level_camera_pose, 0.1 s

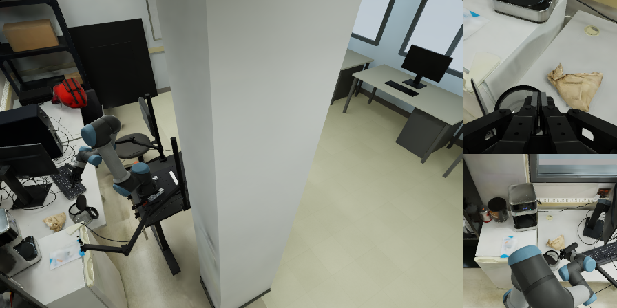R -1152 1416 1217, -35 69 -63, -88 -1 48, 1. Camera 1740, 0 67 74, 100 0 0
R212854554465569437412499548001

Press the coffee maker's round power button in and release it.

R206855544465574443413498550000
